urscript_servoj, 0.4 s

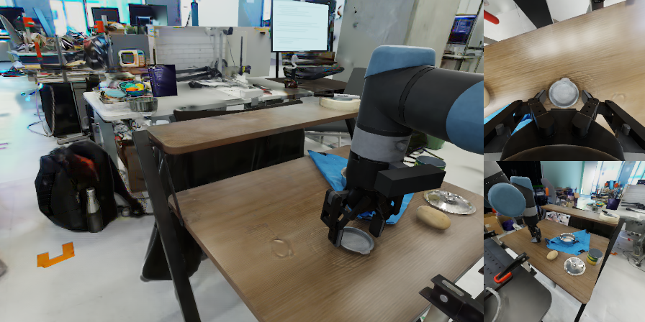R joints -189 -54 121 -158 -90 182, 515 52 19, 0 -1 -100, 19 98 -1, 76. Camera 275 434 340, 77 -47 -43, -50 -86 4
servoj([-3.2997, -0.9338, 2.1165, -2.7515, -1.5738, 3.1786])
rq_move(28)

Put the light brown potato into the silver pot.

servoj([-3.3000, -1.0159, 2.1172, -2.6716, -1.5738, 3.1782])
